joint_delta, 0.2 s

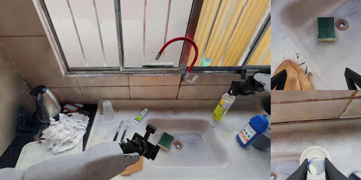R joints -79 -66 89 81 -109 -43 -26, 732 -490 347, 55 -4 -83, -8 -100 0, 26. L joints 42 43 -78 -113 79 33 -40, 506 -6 187, 54 -38 -75, -58 -81 0, 89. Torso joints -170. Base. Camera 154 62 843, 77 0 -64, 0 -100 0

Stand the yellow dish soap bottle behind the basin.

R501500500501500501500474 L500501500500500500500501
